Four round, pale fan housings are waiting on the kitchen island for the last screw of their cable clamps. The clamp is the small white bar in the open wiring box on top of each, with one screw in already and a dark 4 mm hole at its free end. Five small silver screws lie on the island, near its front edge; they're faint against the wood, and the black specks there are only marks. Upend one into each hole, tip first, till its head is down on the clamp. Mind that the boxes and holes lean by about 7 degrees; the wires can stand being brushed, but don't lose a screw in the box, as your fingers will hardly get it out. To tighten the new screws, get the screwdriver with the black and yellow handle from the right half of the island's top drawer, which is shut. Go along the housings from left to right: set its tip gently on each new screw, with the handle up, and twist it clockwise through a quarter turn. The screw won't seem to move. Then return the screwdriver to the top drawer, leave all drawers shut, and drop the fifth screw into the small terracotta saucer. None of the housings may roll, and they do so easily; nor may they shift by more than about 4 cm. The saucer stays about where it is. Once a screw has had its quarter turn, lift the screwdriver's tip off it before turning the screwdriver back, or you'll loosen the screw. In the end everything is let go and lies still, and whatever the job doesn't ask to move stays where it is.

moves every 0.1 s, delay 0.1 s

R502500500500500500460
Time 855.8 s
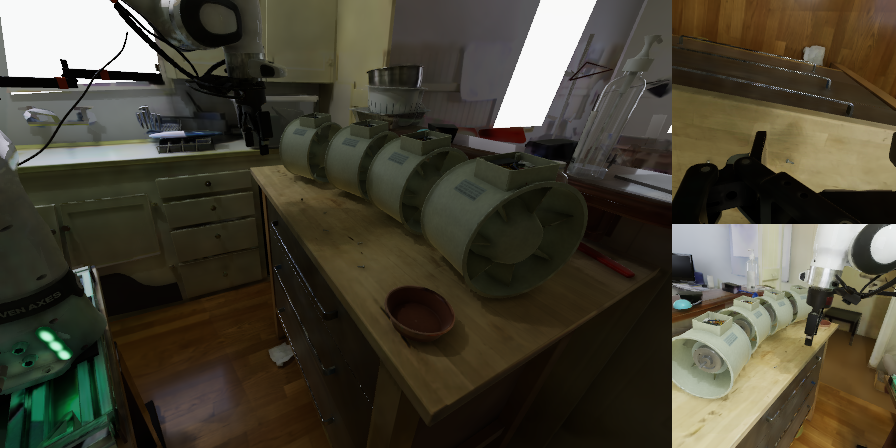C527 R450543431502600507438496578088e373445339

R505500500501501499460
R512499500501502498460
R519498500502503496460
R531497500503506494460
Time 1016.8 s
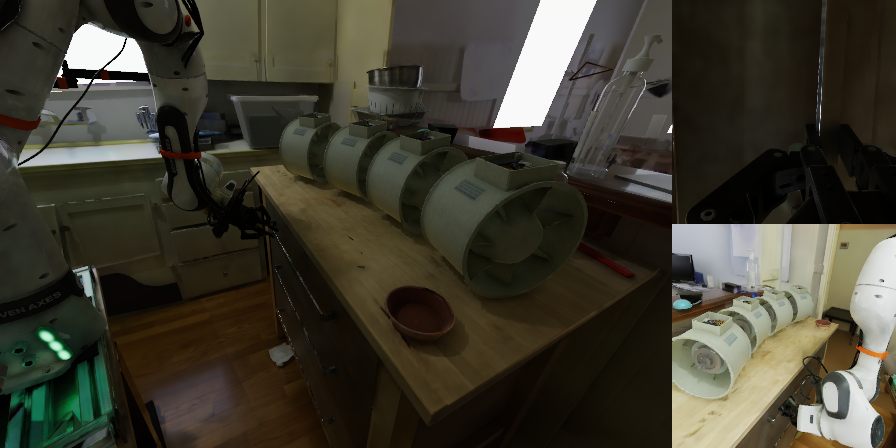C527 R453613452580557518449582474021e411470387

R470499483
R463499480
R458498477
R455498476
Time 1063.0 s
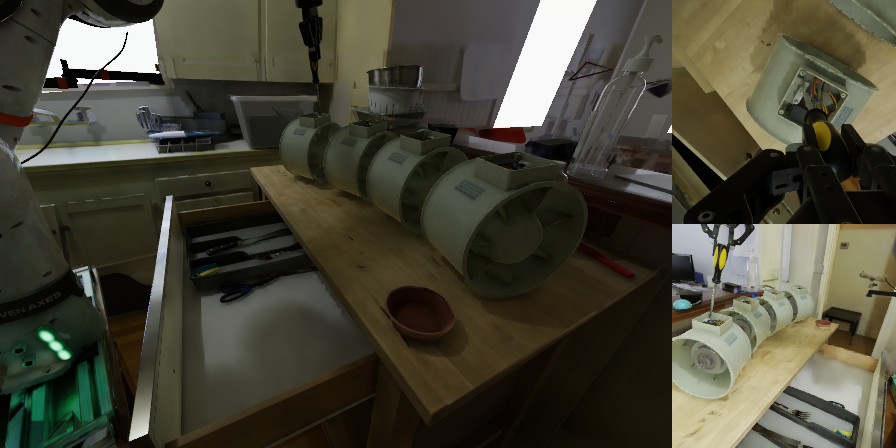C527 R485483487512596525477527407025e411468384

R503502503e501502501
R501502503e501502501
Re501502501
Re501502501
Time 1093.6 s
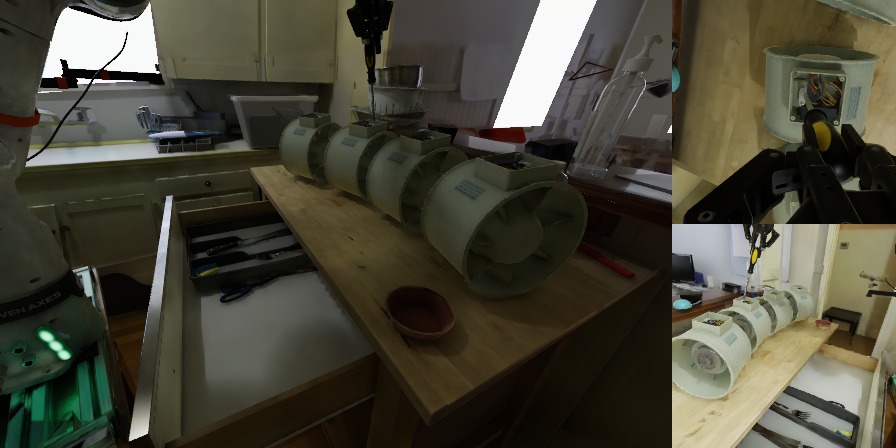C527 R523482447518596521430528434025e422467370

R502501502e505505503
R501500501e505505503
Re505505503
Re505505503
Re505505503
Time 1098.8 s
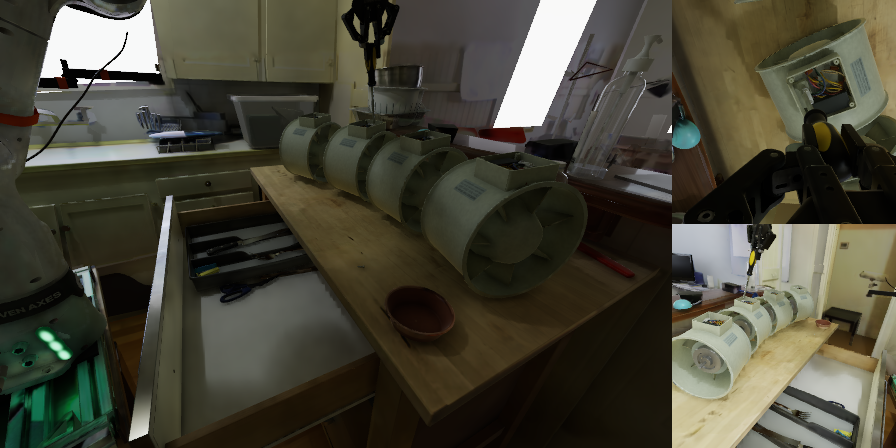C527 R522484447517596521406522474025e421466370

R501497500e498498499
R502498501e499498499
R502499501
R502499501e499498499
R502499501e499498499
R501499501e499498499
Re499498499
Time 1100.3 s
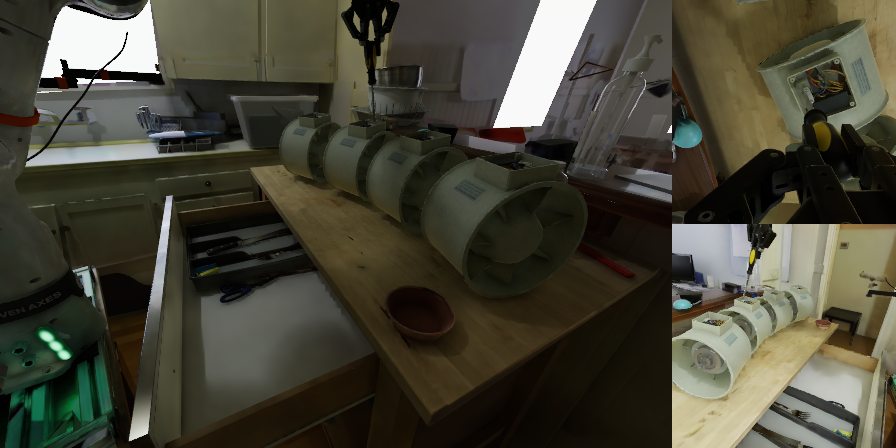C527 R522483447517596521406523474025e421466370

Re497497498
Re496496498
Re496496498
R499500500e497497498
R498500498e498498499
R498500498e499499500
R498500498e499499500
R498500498
R498500498
R498500498
R498500498
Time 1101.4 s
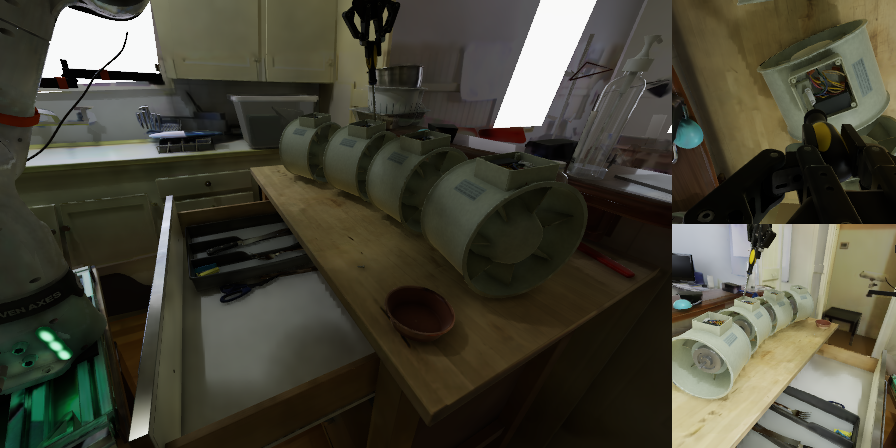C527 R523483447518596521406523474025e422466370

R497500499
R496500500
R496500500e499499500
R497499499e500500500
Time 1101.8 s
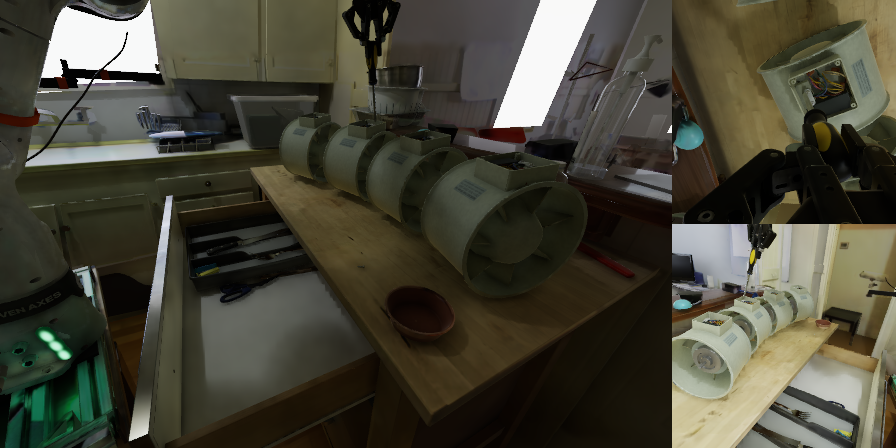C527 R523483447517596521406522474025e421466370

Re501501500
Re502502501
Re503503501
R502501501e504504502
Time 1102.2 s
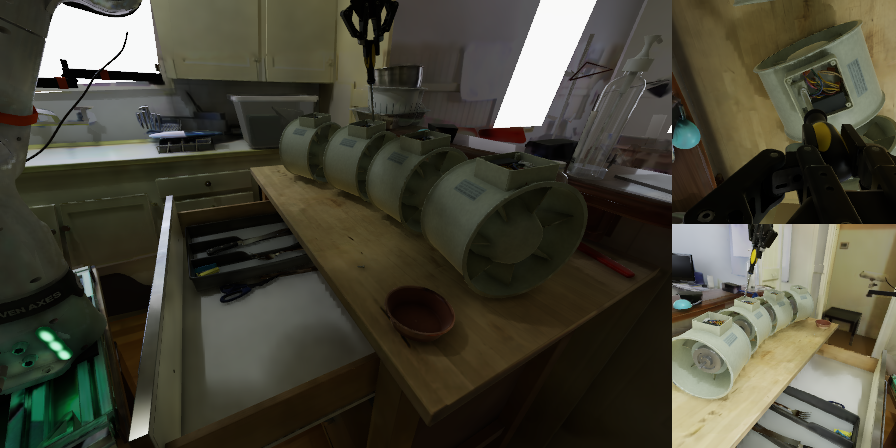C527 R521483446517596521406522474025e420465370

R503501502e504504502
R503500502e505505503
R502500501
R502500501
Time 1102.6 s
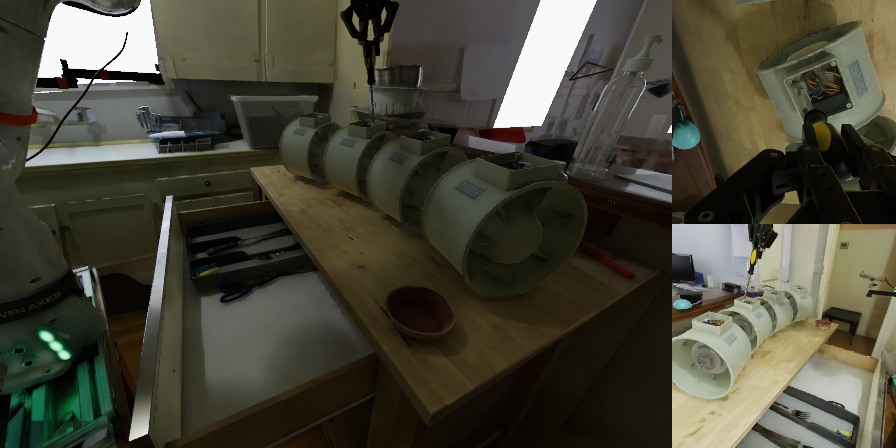C527 R522483446517596521406522474025e420465369

Re505505503
Re505505503
Re505505503
R501501501e504504503
R500504501499500501490e502502502
R500506501e502502501
R500506501e501502501
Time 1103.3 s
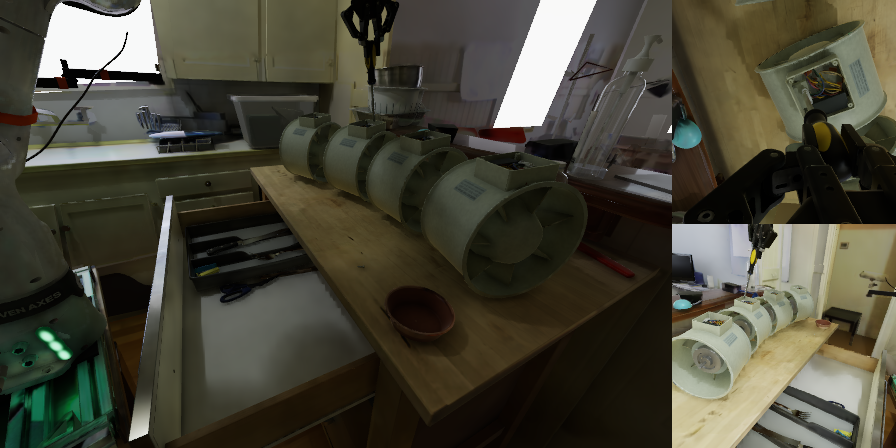C527 R522483446517596521406523474025e420465369

R500505501
R501503501
hold
hold
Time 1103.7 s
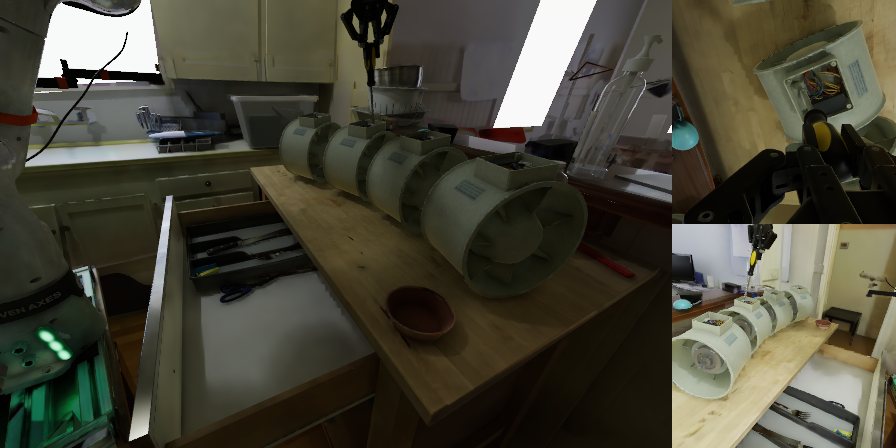C527 R522484446517596521406522473025e420465369

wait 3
R501500500500503501490e501501501
R500500500502510502490e501501501
R499500500503520505490e500500500
R498500500505529507490e499500500
R497500500505533508490e499499500
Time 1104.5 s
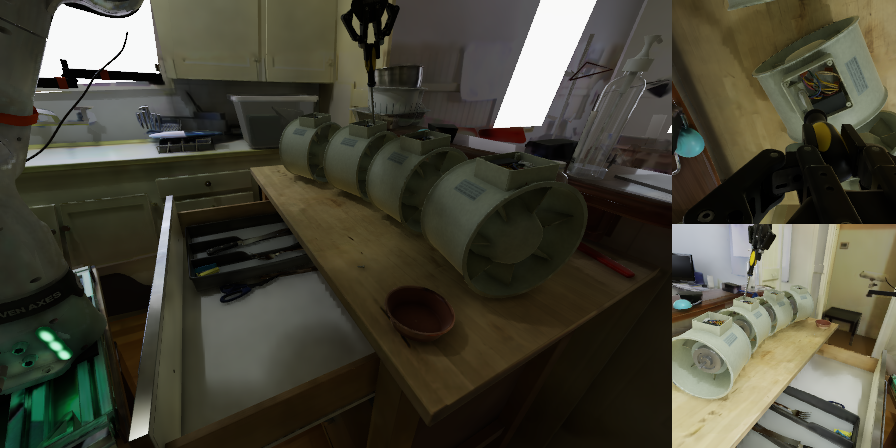C527 R522485447516596521403520484025e421465370

R497500500505532507490e499499500
R497500500504526506490e499499500
R497500500502517504490e499499500
R498500499501510502490
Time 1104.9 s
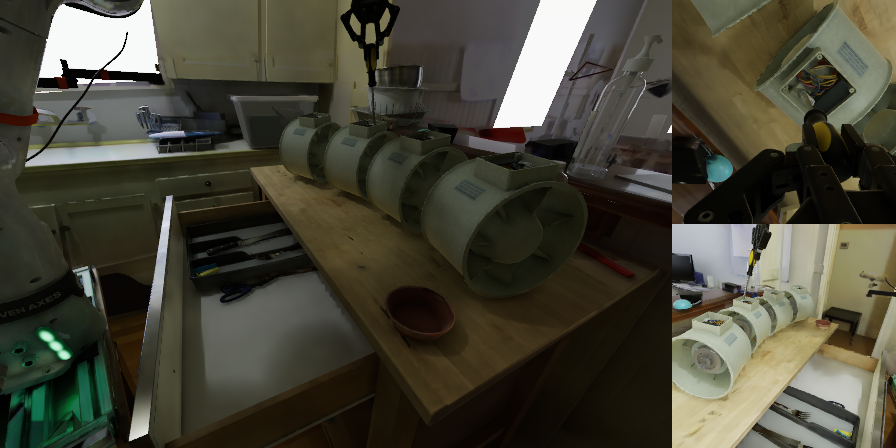C527 R522485447516597521402514512025e421465370

R498500499500505502490
R498500498500503501490
R498500498e499499499
R498500498
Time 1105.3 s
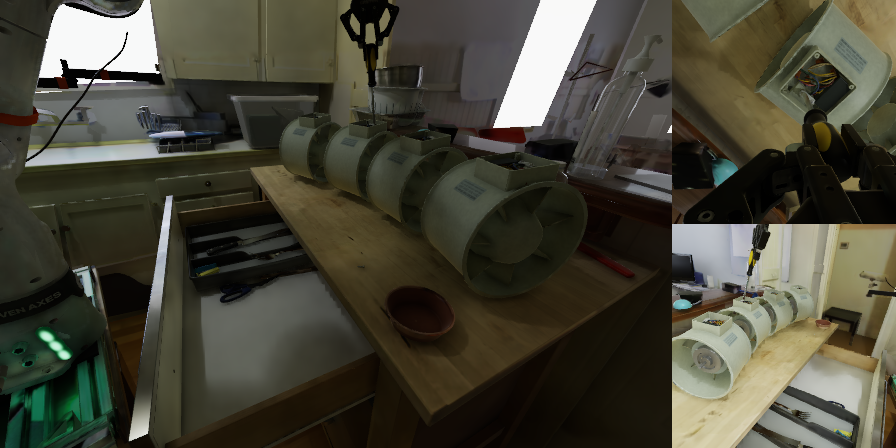C527 R522485447516597521402513516025e421465370

R498500498
R498500498
R499500498
R499500498
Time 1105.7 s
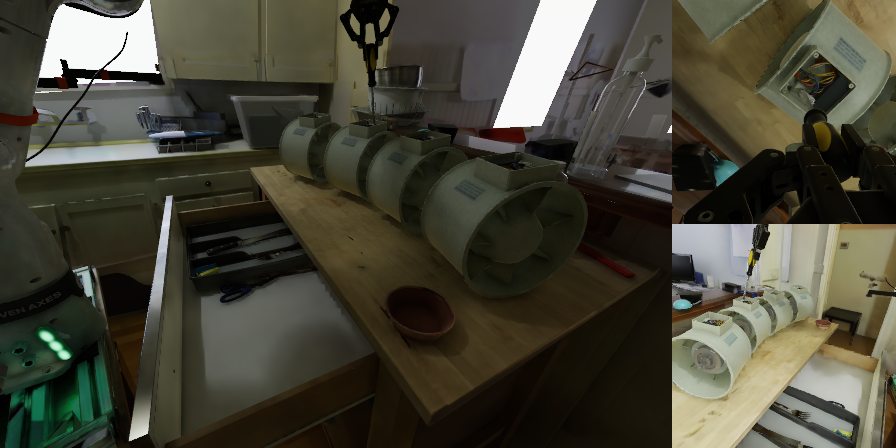C527 R521485447516597521402512518025e421465370

R499500498
R499500498
R499500498
R499500498
R499500498500503501490e499499499
R498500499501510503490e499499499
R498500500503520505490e499499500
R498500501505528506490e499499500
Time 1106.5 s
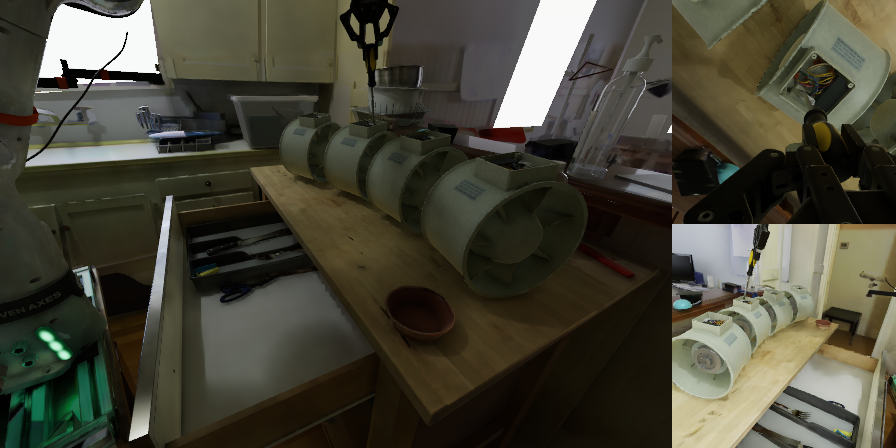C527 R521485447516597520404510524025e421465370

R499499503506531506490e499500501
R499499504505530506490e499500501
R499499504504523504490e499500501
R500499504503514502490e499500501
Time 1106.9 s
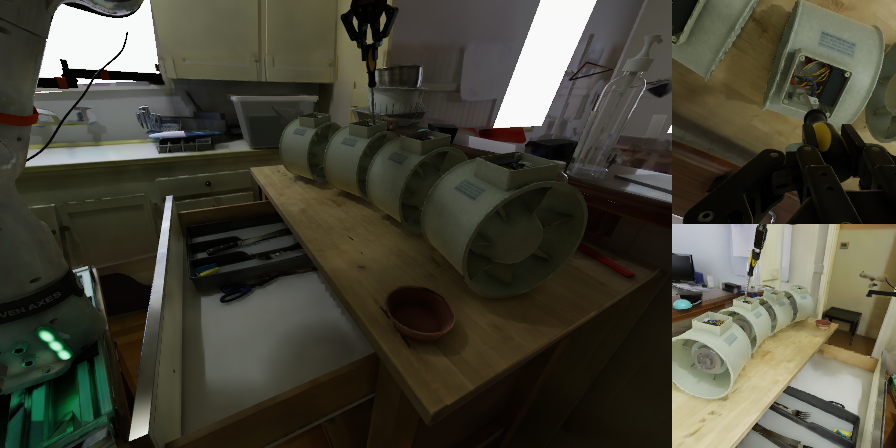C527 R521485447515597520415503552025e421465370

R500499503502507501490
R500499503501503500490
R501499503
R501499503
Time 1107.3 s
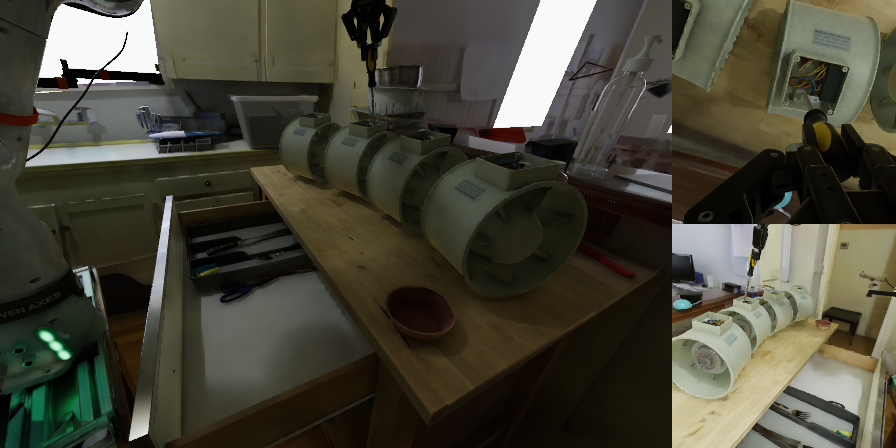C527 R521485447515597520419500559025e421465370

R501499503
R501499503
R501499503
R501499503
R501499503
R501499502
R501499502
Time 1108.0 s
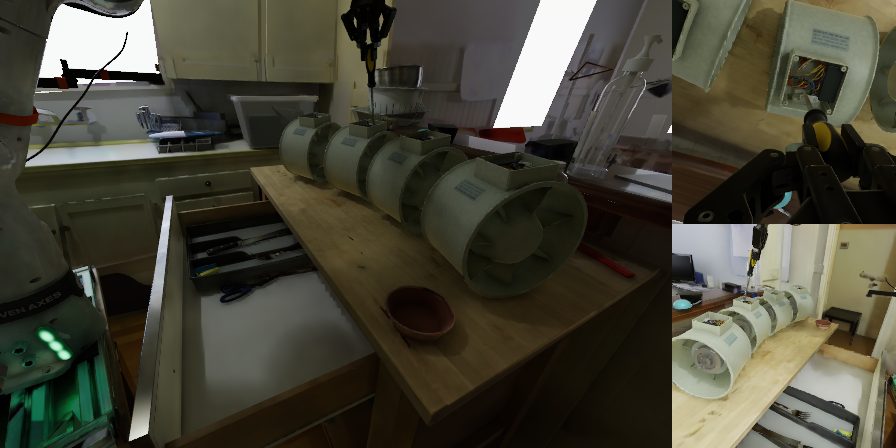C527 R520485447515597520420500559025e421465370

R502499501
R502499501
R502499501
hold
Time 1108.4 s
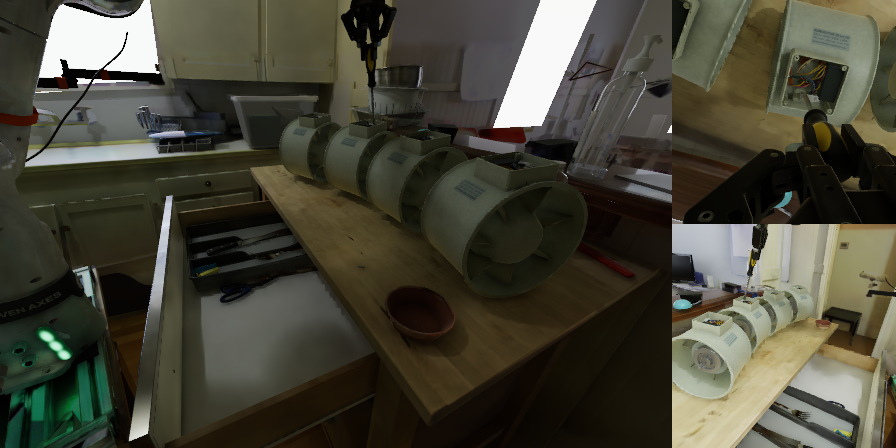C527 R520485447515597520420501560025e420465370

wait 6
R500499500e500499499
R499495499e499499499
R498494499e498498499
R497495499e498498499
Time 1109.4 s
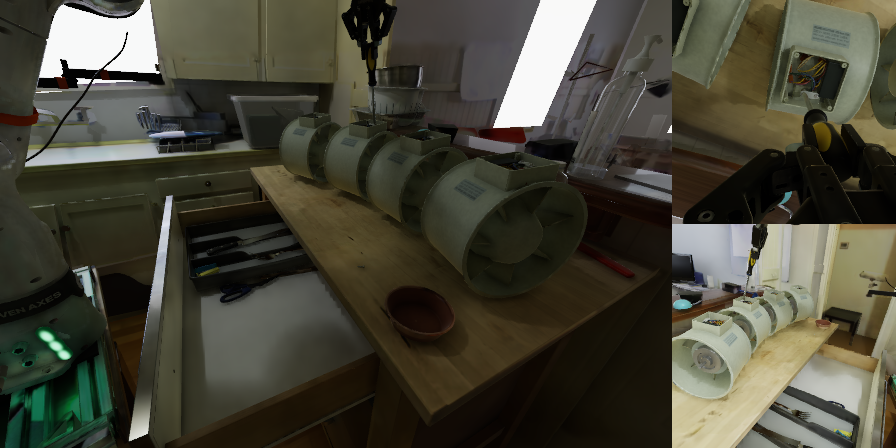C527 R521484448516597521420501560025e421466370

R497497498e498497498
R497500498
R497501498e498497498
R497501498e498497498
